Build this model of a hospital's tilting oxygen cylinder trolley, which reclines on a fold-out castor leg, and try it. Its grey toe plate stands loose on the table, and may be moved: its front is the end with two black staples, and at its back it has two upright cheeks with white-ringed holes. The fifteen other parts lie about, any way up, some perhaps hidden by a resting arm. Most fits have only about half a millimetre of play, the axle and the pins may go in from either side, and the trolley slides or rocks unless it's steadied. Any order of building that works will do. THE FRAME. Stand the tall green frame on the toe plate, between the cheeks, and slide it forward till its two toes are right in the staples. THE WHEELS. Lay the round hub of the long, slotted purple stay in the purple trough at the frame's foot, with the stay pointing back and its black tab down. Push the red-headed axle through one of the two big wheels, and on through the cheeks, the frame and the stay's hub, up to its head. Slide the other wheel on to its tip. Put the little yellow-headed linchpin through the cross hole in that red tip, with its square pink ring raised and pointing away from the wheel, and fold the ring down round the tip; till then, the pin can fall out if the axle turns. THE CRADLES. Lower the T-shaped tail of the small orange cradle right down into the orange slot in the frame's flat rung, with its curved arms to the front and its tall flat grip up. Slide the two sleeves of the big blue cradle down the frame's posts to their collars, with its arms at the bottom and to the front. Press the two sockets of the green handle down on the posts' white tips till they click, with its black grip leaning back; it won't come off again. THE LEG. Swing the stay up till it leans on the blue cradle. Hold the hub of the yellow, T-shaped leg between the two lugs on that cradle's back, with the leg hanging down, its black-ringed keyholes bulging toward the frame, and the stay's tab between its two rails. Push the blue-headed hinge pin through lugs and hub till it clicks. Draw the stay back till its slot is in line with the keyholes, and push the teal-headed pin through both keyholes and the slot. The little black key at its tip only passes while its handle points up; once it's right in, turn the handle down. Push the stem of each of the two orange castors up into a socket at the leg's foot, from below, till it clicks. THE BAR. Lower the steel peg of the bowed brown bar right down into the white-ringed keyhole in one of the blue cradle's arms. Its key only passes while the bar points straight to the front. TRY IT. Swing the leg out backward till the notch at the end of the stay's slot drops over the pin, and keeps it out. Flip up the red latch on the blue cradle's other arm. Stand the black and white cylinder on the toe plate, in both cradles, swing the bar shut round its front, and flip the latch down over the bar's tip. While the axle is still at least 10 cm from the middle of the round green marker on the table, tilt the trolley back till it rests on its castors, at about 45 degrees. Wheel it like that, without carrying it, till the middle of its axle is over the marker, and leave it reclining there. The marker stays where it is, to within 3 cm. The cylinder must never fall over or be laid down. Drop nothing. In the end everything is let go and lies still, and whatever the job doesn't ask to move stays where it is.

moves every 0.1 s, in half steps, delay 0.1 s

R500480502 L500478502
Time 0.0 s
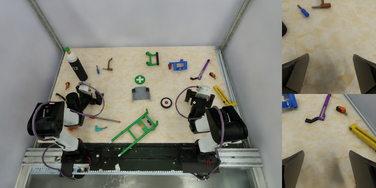C561 R574719376535518592594490466088 L422722384533524591594496467088

R497460506 L499456504
R497434506 L499422504
R496418510504498501500 L497394508
R498426500496496501500 L496388501502498500500
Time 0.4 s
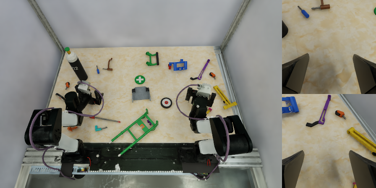C561 R574712376535515593594492466088 L422717383533524591594496466088

R495442491488494502500 L494402487494496499500
R492450485483490503500 L491416470486494498500
R487448482483488503500 L486422461482492497500
R482448475481482507500 L484418453483488495500
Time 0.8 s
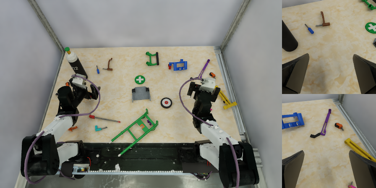C561 R574698376533513594595493468088 L422698382533520592594498467088

R475444469480478509500 L481416446483486495500
R470438463482474511500 L480412438481484493500
R465436458482470513500 L479406434481484493500
R459432453479464515500 L477402429479484492500
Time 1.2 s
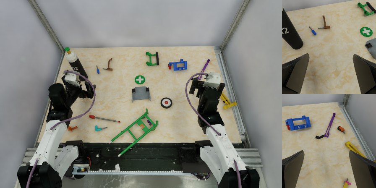C561 R571684371522517596598495478088 L421680373529522593596497471088

R456426448477462516500 L478402425479484492500
R450420445477460516500 L478410427479484492500
R446420444479458517500 L482418428479484492500
R446430444479458517500 L484434437481486493500
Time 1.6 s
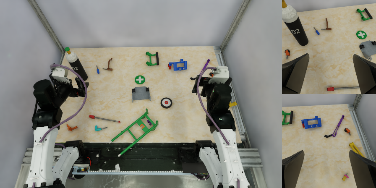C561 R567668365506523597600501494088 L418662364523525594597494478088

R450440447479460517500 L487444443485488493500
R456462460482468513500 L488472462487490494500
R462482471484474510500 L492490476489494494500
R469498481487480508500 L496496487492496497500
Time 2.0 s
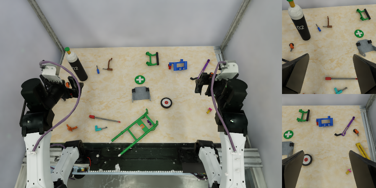C561 R563657359492528596600507507088 L417656357520530593598492482088

R478496484491484505500 L497492493
R482482487497488504500 L498482498
R488472490500490502500 L498478500
R489476494502492502500 L498478502
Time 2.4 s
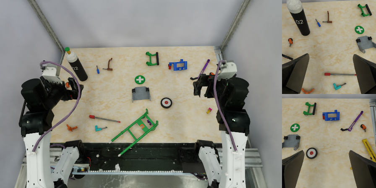C561 R560658357486532594599510511088 L416657356519533592598491483088

R492482497502492500500 L498488502
R494490499
R496490499
R496488501
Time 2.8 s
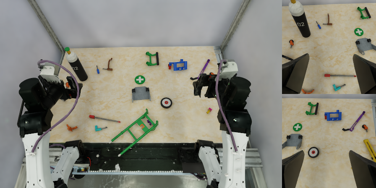C561 R559657356484533593598511513088 L416655356519532593598490483088

R496488501
R496488501
R498488500
R498492500
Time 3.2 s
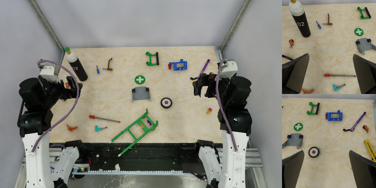C561 R559656356483532593598511515088 L416655356519532593598490483088

R500496500
hold
hold
hold
L517516497494508497460
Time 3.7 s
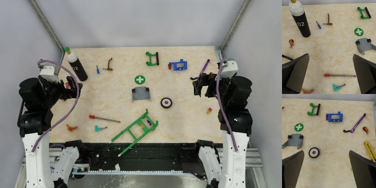C561 R559655356482531593598510515088 L416655356519532593598490483088

L532532493491516494460
L549556486484526489460
L564578480476534486484
L560576480476530486489
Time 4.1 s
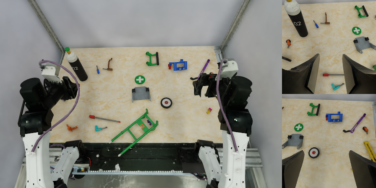C561 R559655356482531593598510515088 L418657356524533591597488479041

L565576476476532486500
L567576475476534486500
L565576474476532486500
L567580473474534484500
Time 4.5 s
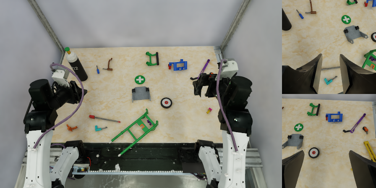C561 R559655356482531593598510515088 L426667354538541583593480468035

L570580471474536484500
L565576474476534484500
L569576475476536484500
L571572477479536482500
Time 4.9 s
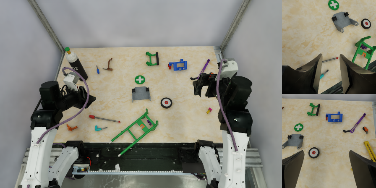C561 R559655356482531593598510515088 L435679350553548570585468458035

L566564479481534483500
L569566477481536483500
L569564475481536483500
L567560475483536483500
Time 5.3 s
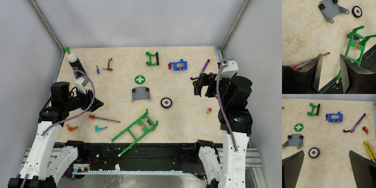C561 R559655356482531593598510515088 L444689347566552555575457450035

L567562473481536483500
L570562471481536481500
L565558472485534481500
L568560469483536479500
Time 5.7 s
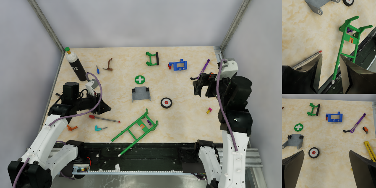C561 R559655356482531593598510515088 L452700345576553538565446446035

L568560469483536479500
L566552468485534479500
L564550468487532482500
L558542469491526482500
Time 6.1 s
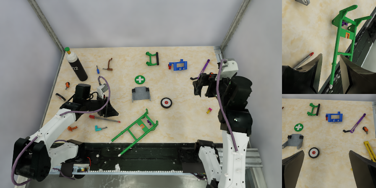C561 R559655356482531593598510515088 L460710342583552521554437445035

L554534470495524483500
L545530471494520485500
L532518477496516487500
L526514476498512489500
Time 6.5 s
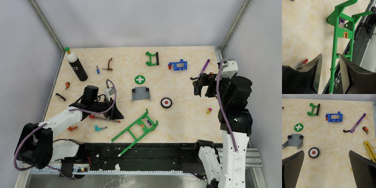C561 R559655356482531593598510515088 L467715341586548513547432443035

L523514473497512491500
L523516469495512493500
L521518469493512493500
L519518469493510495500
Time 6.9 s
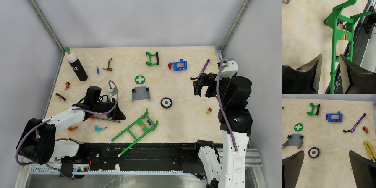C561 R559655356482532593598510515088 L469717340588547512544432442035

L517518468495510495500
L517518468495510495500
L513516472497508495500
L508512475496508497500
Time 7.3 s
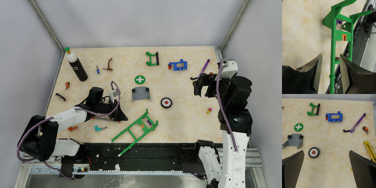C561 R559655356482532593598510515088 L471718339588546510542430442035

L506508477496508497500
L504506476496508497500
L504506476496508497500
L504506476496506497500
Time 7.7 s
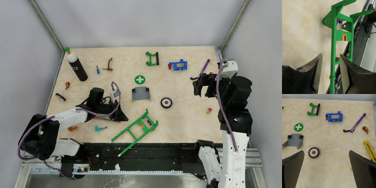C561 R559655356482532593598510515088 L471719339588546509542430442035

L504506478496506497500
L501504482496504497500
L501500492
hold
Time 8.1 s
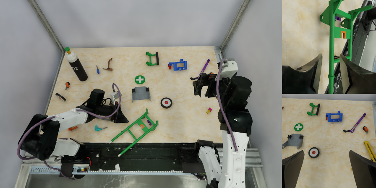C561 R559655356482532593598510515088 L472720336589545506540429442035

hold
hold
hold
hold
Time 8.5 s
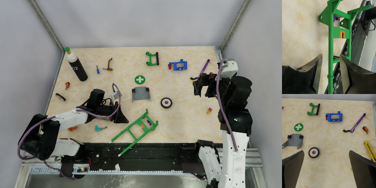C561 R559655356482532593598510515088 L472719336589544506539429442035

L515510496
L529522495
L539530494
L538534504501496504500
L532526515506492503500
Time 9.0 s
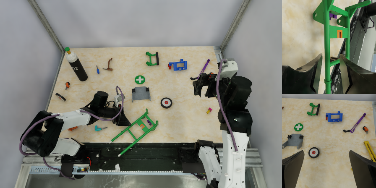C561 R559655356482532593598510515088 L477723332590544501537427443035

L527518521508490503500
L521516520508490501500
L517516519508490503500
L513516516506490503500
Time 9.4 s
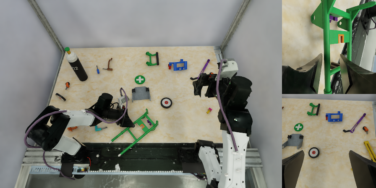C561 R559655356482532593598510515088 L480725332590544502536427442035

L513516516506490503500
L514516514506490503500
L514516514506492503500
L510512516506492503500
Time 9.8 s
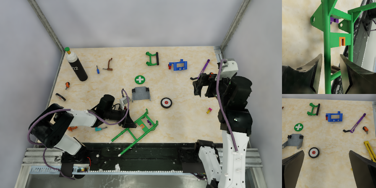C561 R559655356482532593598510515088 L483727331590544502537427442035

L505508519506492503500
L501506518504492503500
L499508516503492505500
L499508516503492505500
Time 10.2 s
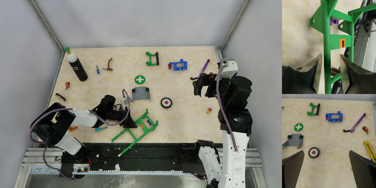C561 R559655356482532593598510515088 L483727332590543503537428442035

L499508516503492505500
L500506512503494505500
L500504510
L501500506
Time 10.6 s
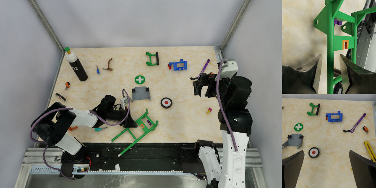C561 R559655356482532593598510515088 L483728333589545506540429442035

hold
hold
hold
hold
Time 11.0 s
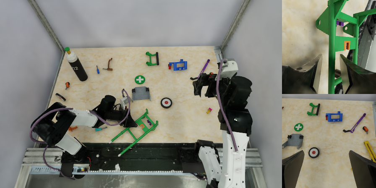C561 R559655356482532593598510515088 L483728333589546507541429442035

L502498500500502498465
L500498500500500500465
L500486500500500500478
L500472500500500500489
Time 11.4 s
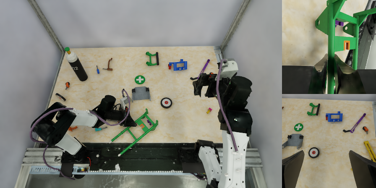C561 R559655356482532593598510515088 L483728333589545507541429442012

L500460500500500500489
L500448500500500498489
L503438505
L505438505
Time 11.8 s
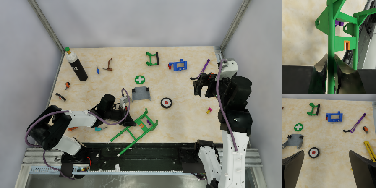C561 R559655356482532593598510515088 L483724333588547507542429443012

L504454503
L502468500
L502480500
L502482500
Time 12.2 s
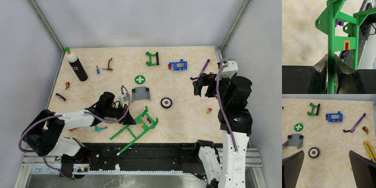C561 R559655356482532593598510515088 L483721333588547507542429443012

L505480505505502497490
L505478505505502495490
L507478505505502495490
L505480505505502495490
